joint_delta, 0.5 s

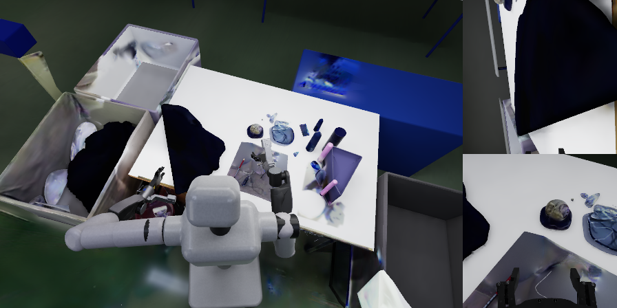R joints -9 12 3 -125 10 61 6, 466 -219 169, 80 13 -59, 14 -99 -2, 70. L joints 0 79 56 -99 26 7 28, 410 331 80, 88 -30 -37, -32 18 -93, 38. Camera -184 -16 1363, 48 -3 -88, -4 -100 2

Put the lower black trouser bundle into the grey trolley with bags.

L572493543584563422730533
